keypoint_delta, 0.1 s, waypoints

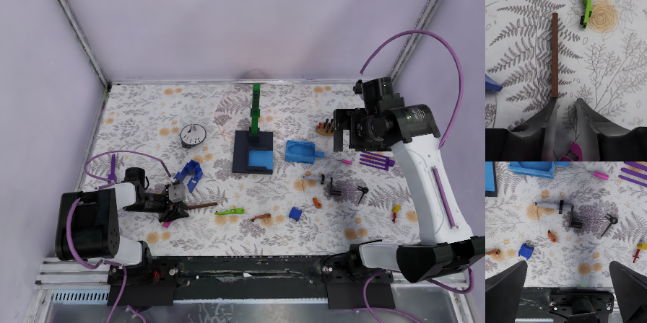R 285 678 452, -1 84 54, 100 0 1, 87. L -183 939 378, 85 51 14, 18 -3 -98, 21. Camera 958, 0 86 51, 100 0 0

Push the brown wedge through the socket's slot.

R501500500500500500500500500 L501498505497502511497501502
